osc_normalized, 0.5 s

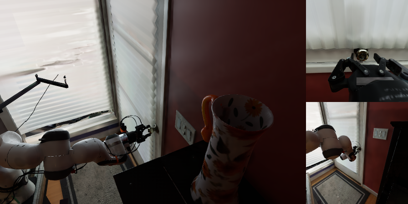R 795 200 156, 98 22 2, -2 0 100, 79. Camera 551 -798 1178, 20 77 -60, 97 -25 1

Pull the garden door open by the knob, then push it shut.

[0.003, 0.003, 0.002, -0.001, 0.001, 0.007, 0.45]
